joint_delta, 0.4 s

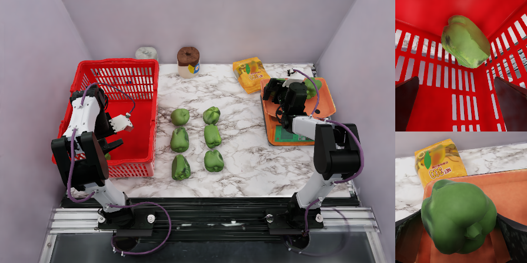R joints 1 101 51 36 2 6, 502 -290 147, 97 -1 -24, -3 -99 -10, 85. L joints 14 96 75 -74 -7 73, 247 427 127, -12 11 -99, -85 -52 4, 104. Camera -159 45 959, 49 0 -87, 0 -100 0

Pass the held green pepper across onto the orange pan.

R495506495499503495459 L508513497478485509501
